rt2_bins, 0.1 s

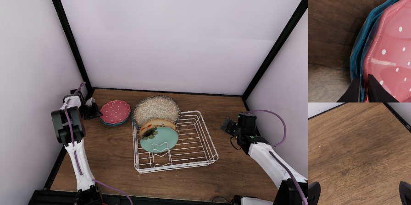R 370 -349 153, 74 -23 -63, -40 -90 -14, 88. L 483 419 36, 35 -45 -82, 28 -78 56, 7. Camera -130 61 859, 67 2 -74, 6 -100 2

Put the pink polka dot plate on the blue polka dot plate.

0 128 128 128 128 128 128 0 128 127 128 127 128 128 255
